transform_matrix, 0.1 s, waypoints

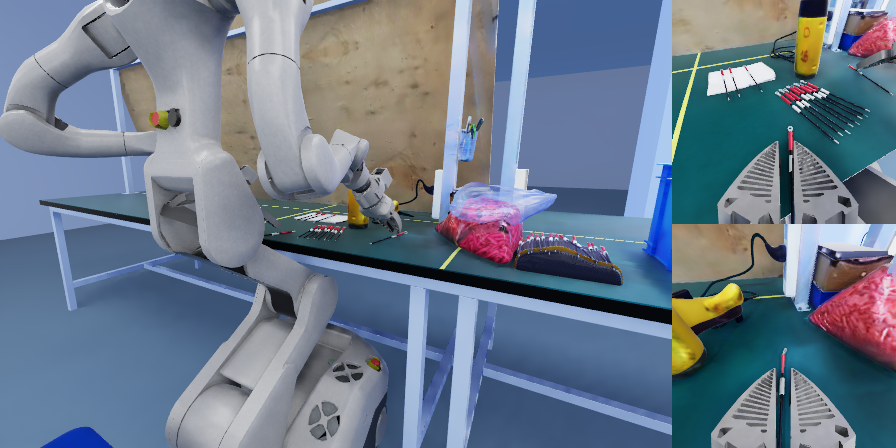R 525 -247 30, 75 -13 -65, -18 -98 0, 19. L 359 116 38, 70 -31 -64, -41 -91 0, 19. Camera -435 -601 253, 84 50 -20, 51 -86 0
right matrix: 0.635 -0.177 0.752 0.525 -0.116 -0.984 -0.134 -0.247 0.764 -0.002 -0.646 0.030; gripper: 0.019
left matrix: 0.584 -0.408 0.702 0.359 -0.263 -0.913 -0.312 0.116 0.768 -0.002 -0.640 0.038; gripper: 0.019

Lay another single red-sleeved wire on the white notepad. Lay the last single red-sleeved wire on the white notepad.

right matrix: 0.634 -0.167 0.755 0.524 -0.111 -0.986 -0.126 -0.247 0.766 -0.004 -0.643 0.030; gripper: 0.021
left matrix: 0.592 -0.397 0.702 0.349 -0.255 -0.918 -0.304 0.114 0.765 0.001 -0.644 0.032; gripper: 0.020
